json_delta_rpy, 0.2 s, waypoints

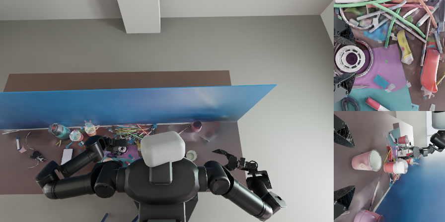R 138 -311 109, 30 90 -31, 95 -31 0, 77. L 223 308 21, 0 -26 -97, -100 0 0, 52. Camera -16 -28 1380, 36 0 -93, -1 -100 -1

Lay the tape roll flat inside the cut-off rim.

{"right": {"position": {"x": -0.2, "y": 0.2, "z": 0.0}}, "left": {"position": {"x": -0.3, "y": -0.2, "z": -6.0}, "rotation": {"roll": -0.4, "pitch": 0.0, "yaw": 0.0}, "grip": 0.71}}
